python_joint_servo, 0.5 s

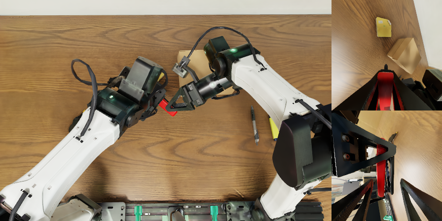R joints 19 112 85 -65 -63 -25, 295 10 180, -30 83 -46, 49 -28 -82, 54. L joints -32 84 65 -37 -2 -78, 328 60 179, 49 -25 -84, 60 -60 53, 22. Camera 66 34 789, 33 -1 -94, -1 -100 0
right.servo_j([0.333, 1.950, 1.488, -1.127, -1.096, -0.431])
right.gripper.move(0.054)
left.servo_j([-0.558, 1.470, 1.131, -0.649, -0.037, -1.366])
left.gripper.move(0.022)

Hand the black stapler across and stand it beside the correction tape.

right.servo_j([0.305, 1.970, 1.539, -1.226, -1.089, -0.506])
right.gripper.move(0.055)
left.servo_j([-0.554, 1.466, 1.128, -0.634, -0.021, -1.355])
left.gripper.move(0.000)
